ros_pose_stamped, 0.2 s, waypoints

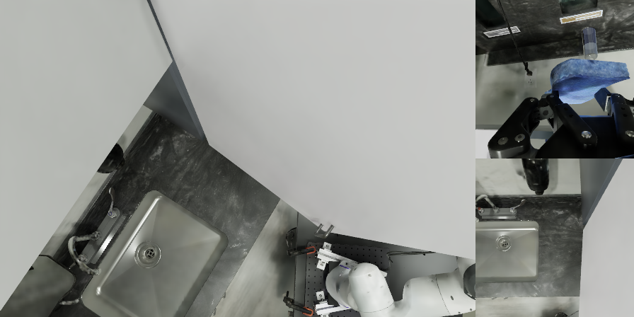R 330 -550 401, 57 -54 -62, 68 73 -1, 54. Camera 447 -248 1410, 1 -16 -99, -100 -7 0
pose: {position: {x: 0.3302, y: -0.5497, z: 0.4014}, orientation: {x: 0.329, y: 0.839, z: -0.164, w: 0.402}}
gripper: {position: 0.0543}

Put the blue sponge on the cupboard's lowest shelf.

pose: {position: {x: 0.3592, y: -0.5583, z: 0.4893}, orientation: {x: 0.278, y: 0.861, z: -0.139, w: 0.403}}
gripper: {position: 0.0143}
